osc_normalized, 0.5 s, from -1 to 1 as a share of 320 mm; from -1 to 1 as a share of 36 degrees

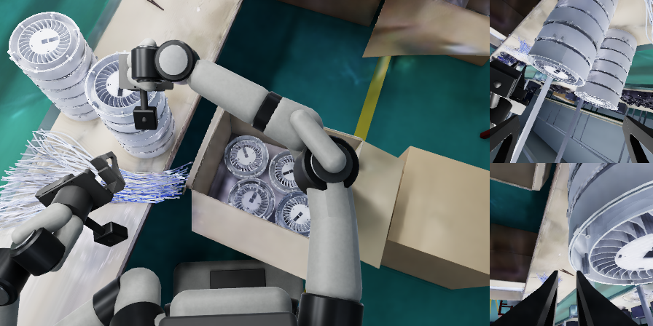R 496 146 298, 41 -2 -91, 6 100 1, 16. L 275 241 363, 79 -2 -62, -29 88 -39, 89. Camera 30 -23 1075, 32 -1 -95, -4 -100 0

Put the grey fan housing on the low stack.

[-0.087, -0.296, -0.067, 0.052, 0.207, -0.468, 0.64, 0.000, 0.000, 0.000, 0.000, 0.000, 0.000, -0.98]
